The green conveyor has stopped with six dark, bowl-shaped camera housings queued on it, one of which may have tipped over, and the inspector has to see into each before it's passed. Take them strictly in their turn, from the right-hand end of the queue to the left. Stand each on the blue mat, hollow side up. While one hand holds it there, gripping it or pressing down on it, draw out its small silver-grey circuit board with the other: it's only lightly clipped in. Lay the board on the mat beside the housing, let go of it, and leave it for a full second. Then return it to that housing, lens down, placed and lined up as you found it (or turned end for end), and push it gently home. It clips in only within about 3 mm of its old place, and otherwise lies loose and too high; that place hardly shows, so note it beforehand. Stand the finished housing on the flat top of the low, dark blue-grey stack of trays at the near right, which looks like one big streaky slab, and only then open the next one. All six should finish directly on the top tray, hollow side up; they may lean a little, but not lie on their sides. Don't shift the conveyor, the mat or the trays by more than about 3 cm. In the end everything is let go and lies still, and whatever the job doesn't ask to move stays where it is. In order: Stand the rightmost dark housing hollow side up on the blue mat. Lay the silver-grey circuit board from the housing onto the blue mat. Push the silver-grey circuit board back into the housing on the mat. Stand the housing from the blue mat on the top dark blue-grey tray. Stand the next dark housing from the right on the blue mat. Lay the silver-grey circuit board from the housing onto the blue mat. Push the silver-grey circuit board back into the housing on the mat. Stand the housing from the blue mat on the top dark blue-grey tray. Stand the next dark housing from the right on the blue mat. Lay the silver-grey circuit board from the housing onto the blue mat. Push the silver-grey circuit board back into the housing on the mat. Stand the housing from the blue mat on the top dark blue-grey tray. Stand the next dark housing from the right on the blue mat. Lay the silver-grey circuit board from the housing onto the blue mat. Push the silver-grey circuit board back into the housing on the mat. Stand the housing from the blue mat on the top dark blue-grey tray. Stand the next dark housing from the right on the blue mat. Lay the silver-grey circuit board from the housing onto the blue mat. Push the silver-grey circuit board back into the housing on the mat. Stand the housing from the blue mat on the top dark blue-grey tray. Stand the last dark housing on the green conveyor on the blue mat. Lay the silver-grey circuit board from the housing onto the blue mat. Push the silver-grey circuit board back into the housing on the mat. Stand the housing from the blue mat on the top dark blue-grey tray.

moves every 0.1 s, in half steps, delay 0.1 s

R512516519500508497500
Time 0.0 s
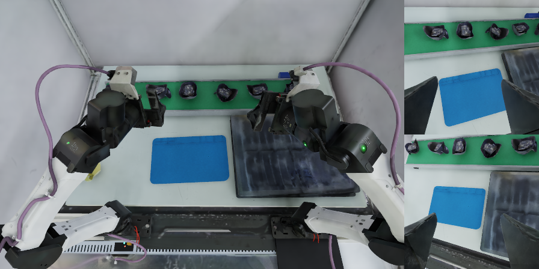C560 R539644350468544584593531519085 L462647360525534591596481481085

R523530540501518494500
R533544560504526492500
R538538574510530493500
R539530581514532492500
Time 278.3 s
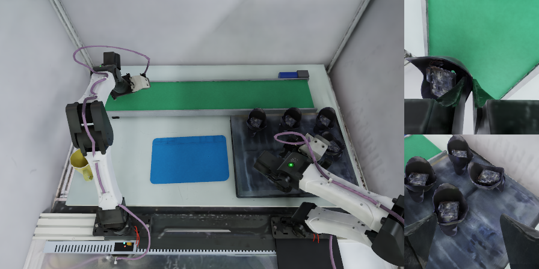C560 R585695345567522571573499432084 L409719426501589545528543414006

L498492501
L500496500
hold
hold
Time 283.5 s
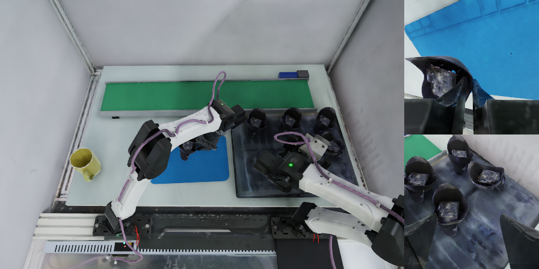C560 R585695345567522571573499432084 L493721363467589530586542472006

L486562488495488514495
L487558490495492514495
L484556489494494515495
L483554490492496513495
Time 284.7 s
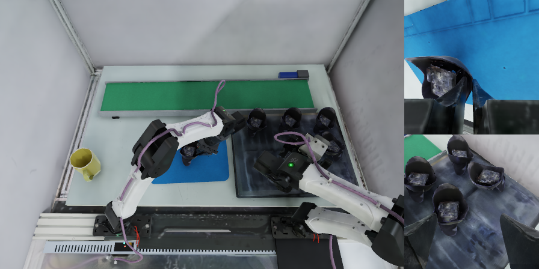C560 R585695345567522571573499432084 L493730362465589528588541477006

L482530489494498515495
L482526489494498515495
L484518492496500511495
L486504495498500507495
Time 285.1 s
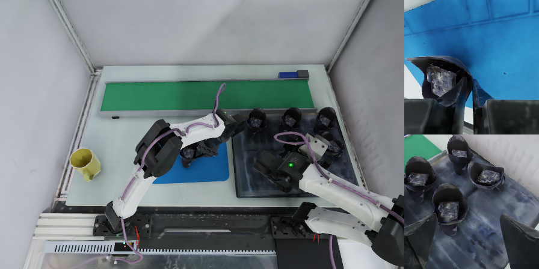C560 R585695345567522571573499432084 L493734361462589526587544477006

L488498497
L488498497
L489498496
L493496498
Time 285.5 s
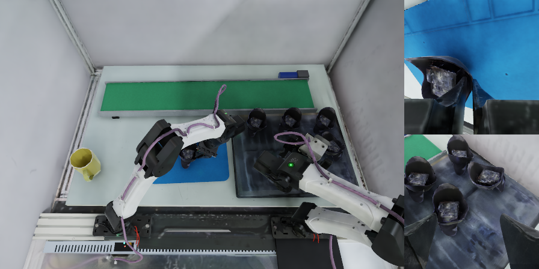C560 R585695345567522571573499432084 L492734361460588525586545477006

L498496501
L502494503
L504496505
L506496505
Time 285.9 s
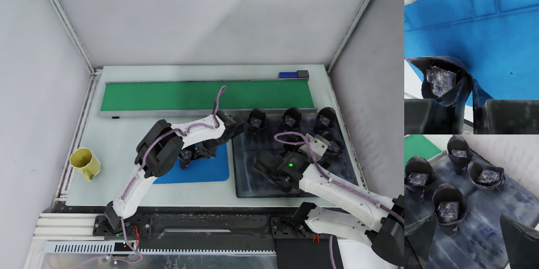C560 R585695345567522571573499432084 L490734360459588524585547476006

L505496504
L505496504
L505496504
L504496505
L504496505
R475506504500494500500 L505496504
R451512505500488500500 L505496504
R425518507500484500500 L505496504502500499515
R416516506502484503500 L505496504502500499515
R415508507506486511500 L505496504502500499513
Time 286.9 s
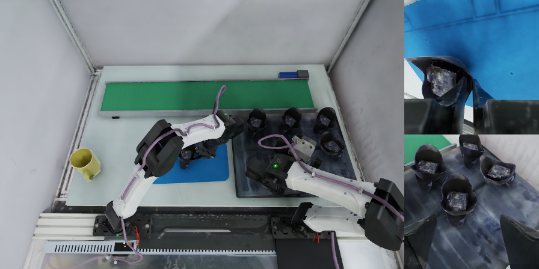C560 R575700346560521577580490440084 L491734360459588525585547476019

R414504505508488517500
R414504505506488518500
R409508506502488513500
R435506504501492512500
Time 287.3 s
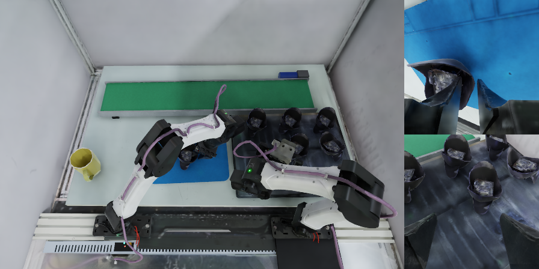C560 R564702347553521583585493448084 L491734361459588525586546477020

R431506505501492512500
R424508505502490513500
R403510508501486512500
R420508508501490512500
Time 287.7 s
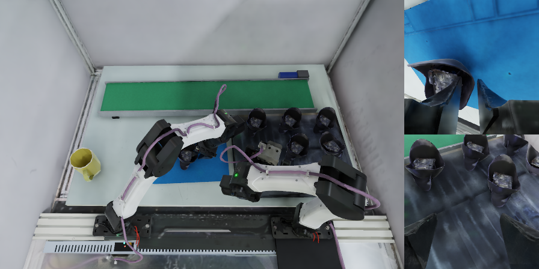C560 R553704347546521586589493454084 L491734361459588525586546477020

R420506508500490513500 L507488500
R418504507498488511500 L513472500
R400508508499484508500 L521460502
R419506506498486507500 L513474498
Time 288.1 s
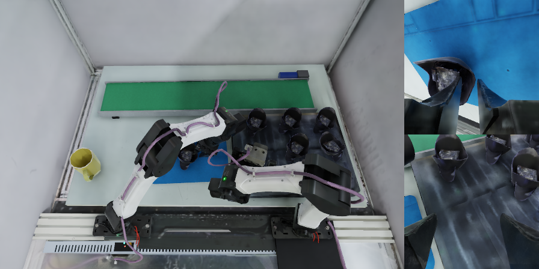C560 R542706348540522589592496460084 L493730362461588526586545477020

R416506506499486506500 L508480491490498497531
R412502506499484506500 L505482486484496489531
R395502507499482506500 L512472489480494480523
R415500507499484506500 L513476490483496480500
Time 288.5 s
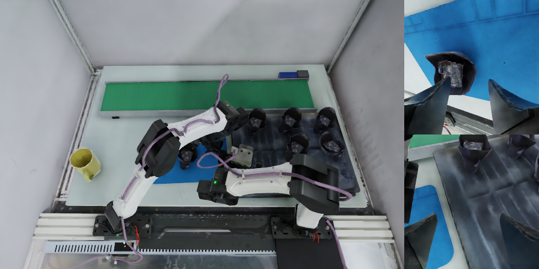C560 R531709348532523592595496468084 L495725363463589525588542478050

R416500508501490504500 L499470498482494476500
R412498509501496504500 L483468500479494473500
R393500508 L475458504480494467500
R421498505 L480458500485498471500
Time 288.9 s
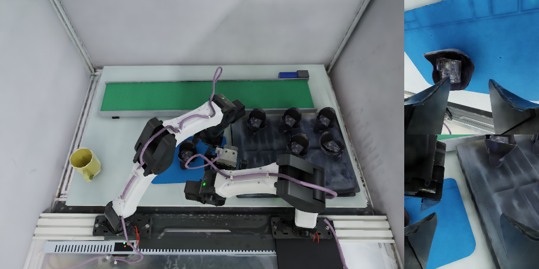C560 R518711349527524593596497473084 L495722364470594517592533480051

R431496502 L477464500486498468500
R434494502 L478476501485500466500
R414496505 L472484503479500463500
R434498502 L480486507486500468500
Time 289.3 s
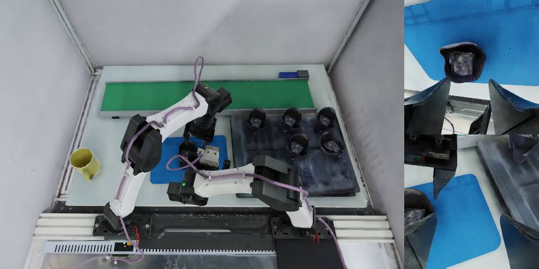C560 R505712350526523594596498473084 L489717365480597510596521483051

R441500502 L484484509487502467500
R444498502 L492484503491504469500
R435498504 L494486502490504467500
R441502502 L492486503493502470500
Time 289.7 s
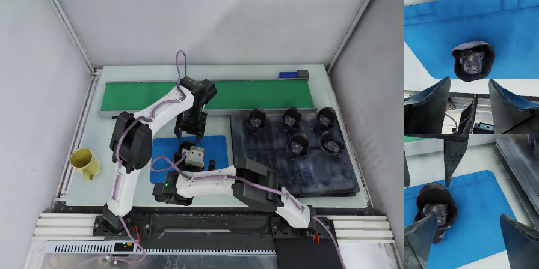C560 R494714351526523594596498473084 L484715367489599503598511486051

R464498499 L496488505495502474500
R479500506 L506490501497504480500
R487502510 L512494499500506483500
R488506514 L513494498499506486500
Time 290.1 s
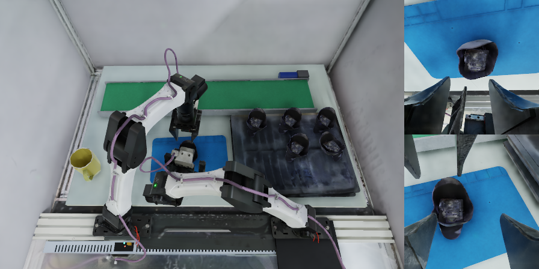C560 R487716351526523594596498474084 L481714367496600500599504488051

R486508515 L513494498500506487500
R485508516 L512494499500506487500
R483506518 L512494499502506489500
R483504520 L510494500502504489500
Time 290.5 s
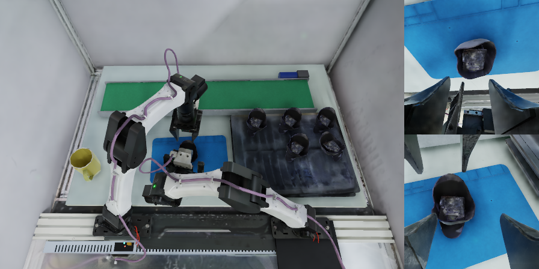C560 R486719351526523594597496474084 L482714367498600500599502486051

R484504522 L506496501501502492500
R487500520 L504498502
R490496517
R491492514
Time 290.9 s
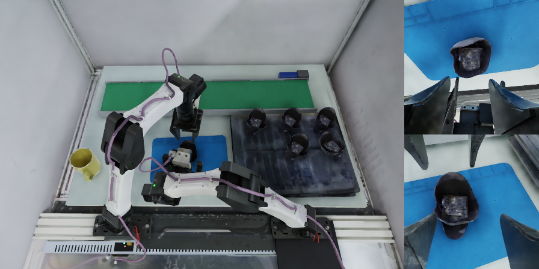C560 R485720352526523594597496474084 L483713367503600500599497485051

R492490513
R492490513
R492490513
R494492512
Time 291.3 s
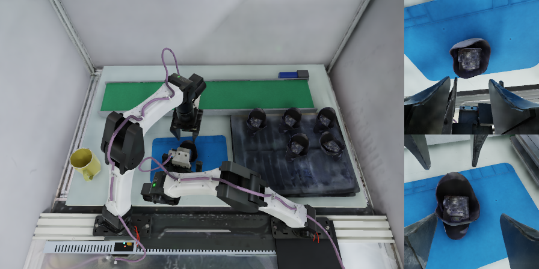C560 R485720353526523594597497474084 L483713367503600501599497485051

R498498507
hold
hold
hold
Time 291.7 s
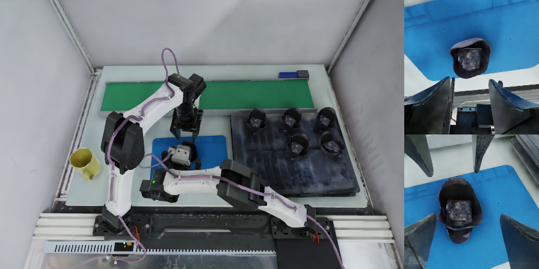C560 R484719354527523594596498473084 L483713367503600501599497485051

hold
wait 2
R496508501500498507500
R493516500501496512500
R494522505502496516500
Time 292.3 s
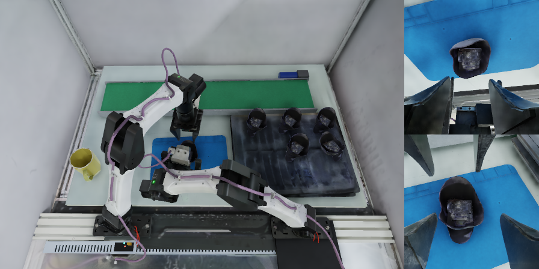C560 R484720355526523594596499474084 L483713367503600501599497485051

R498520507502496519500
R494506512504496525500
R492494519505496529500
R491492522506496531500
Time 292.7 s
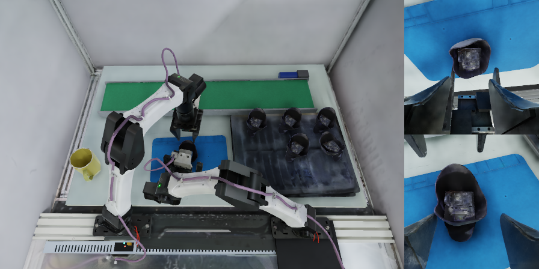C560 R484727355523524594597503476084 L483713367503600501599497485051

R491494524505496529500
R491498524504498525500
R492498523503498520500
R492498523502498516500
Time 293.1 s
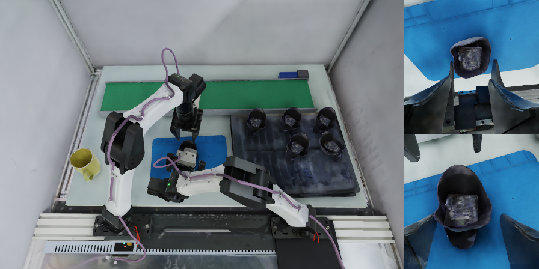C560 R483729358520525595597512477084 L483713367503600501599497485051

R498500521501498512500
R498498521500498510500
R501498522502500509500
R502494516500500507500
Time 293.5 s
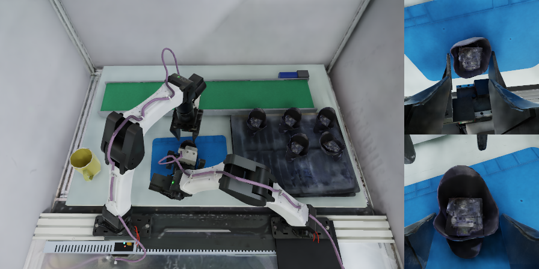C560 R483732361518525595596515478084 L483713367503600501599497485051

R503492508
R506492501
R507494500
R507494500
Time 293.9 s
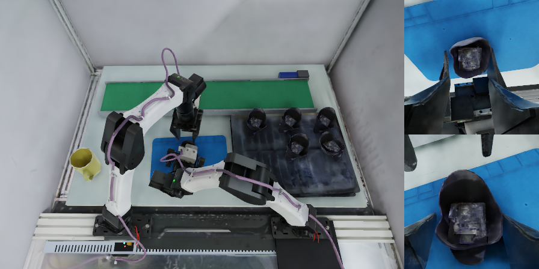C560 R482732363518525595596516477084 L483713367503600501599497485051

R507494500
R507492500500500503478
R504490499500500503478
R503488500500500503484
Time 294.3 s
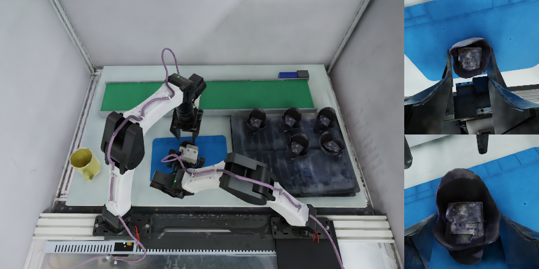C560 R483733363518526595596516478076 L483713367503600501599497485051

R501488502502500503487
R500490503501500502487
R500494503501500502487
R498502501500498490490 L500516490500504500500
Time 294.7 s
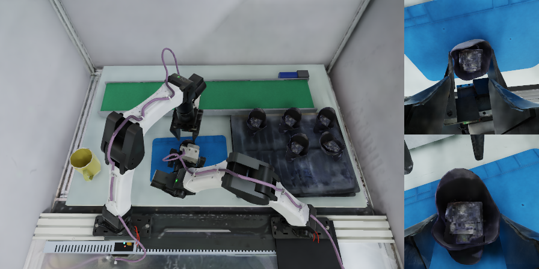C560 R483731363517526595596517478076 L483713367503600501599497485051

R500504500500496483490 L501526484500506500500
R500506500499496478490 L503530480501508502500
R498506501500496477490 L507518490506508498500
R496508501500496480490 L512506496511508494500
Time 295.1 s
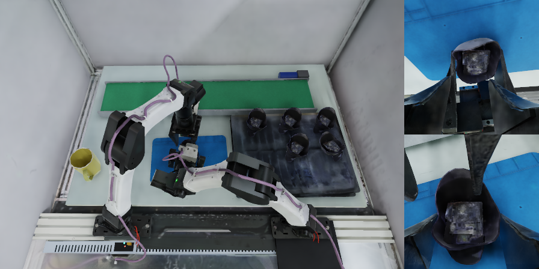C560 R484731363517526595597512479076 L481718364500600496599500485051

R496508501500496480490 L514500495510508493500
R494508502501496482490 L515494496511508492500
R494510502502498483490 L516490498512508493500
R491510502504498485490 L515490496512508493500
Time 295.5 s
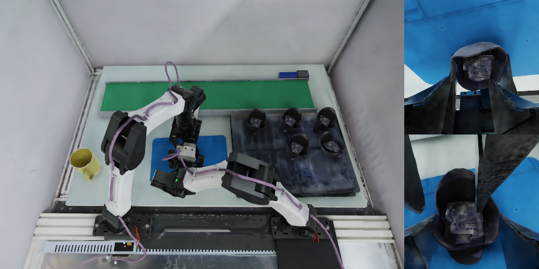C560 R484731362517526595598503481076 L481723362499600495599500484051

R491510502502498486490 L515488496512508493500
R491512502503498488490 L513486500510508493500
R493514500503500490490 L512480503511506492500
R493514500504500492490 L512476506510506493500
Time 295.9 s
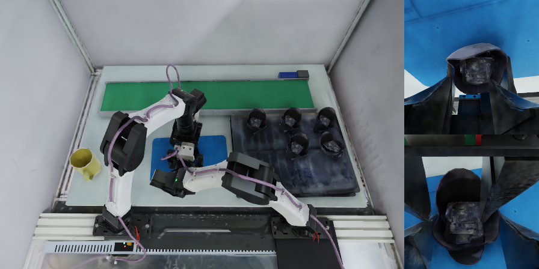C560 R484731363517526595598500482076 L481724361500600495598500483051

R491514502504500495490 L511476504510506493500
R493514500505500494490 L511476504511506494500
R496512501504502495490 L511476504511506494500
R496506501 L510478503509506496500
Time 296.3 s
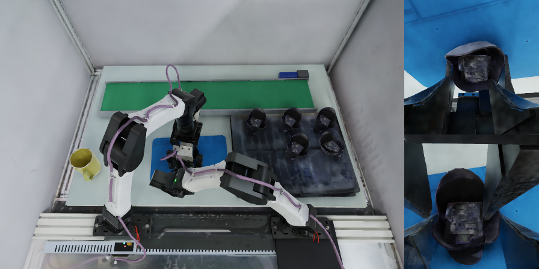C560 R484732363517525595598498483076 L482724361501600497598499482051

L507486502505504496500
R504502499
R506502498 L500504503
R506502498 L500504503
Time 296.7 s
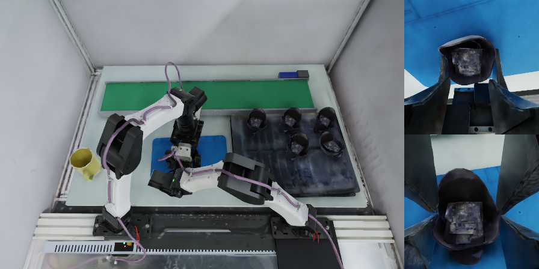C560 R483732363518524595598498482076 L483721361503600500598497480051

R506502498 L500504503
R504502499
R504502499
hold
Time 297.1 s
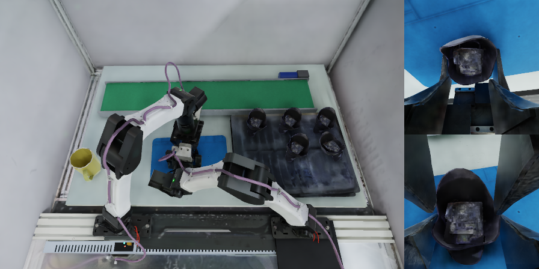C560 R483732363519524595598498481076 L483721361503600500598497480051

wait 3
R502506499
R502508499
R502508499
R502508499
R502508499
